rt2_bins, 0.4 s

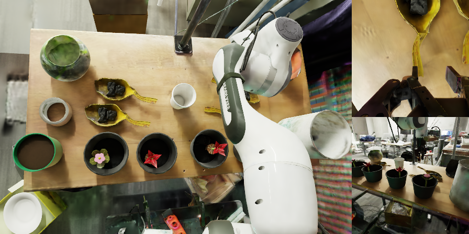R 711 -147 124, 0 -5 -100, -95 32 -2, 42. Camera 444 211 842, 16 -21 -97, -2 -98 21

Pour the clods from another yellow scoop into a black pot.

0 131 127 130 130 127 129 128
